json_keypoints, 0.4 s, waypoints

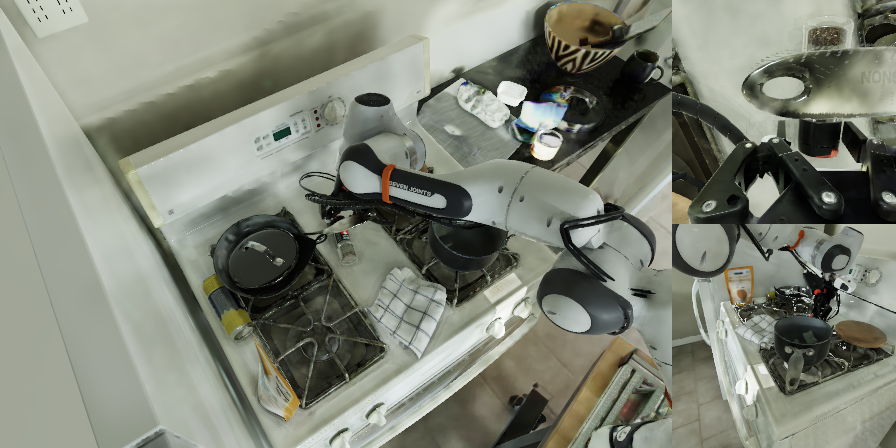R 770 68 31, -3 26 -97, 47 86 21, 58. Camera 360 491 950, 39 -38 -84, -70 -71 0
{"arm": {"points": [774.0, 37.2, 147.1, 751.4, 34.4, 23.0, 788.3, 101.6, 39.5]}}

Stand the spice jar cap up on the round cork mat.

{"arm": {"points": [779.2, 39.4, 139.2, 758.1, 39.9, 14.7, 796.0, 106.0, 33.3]}}
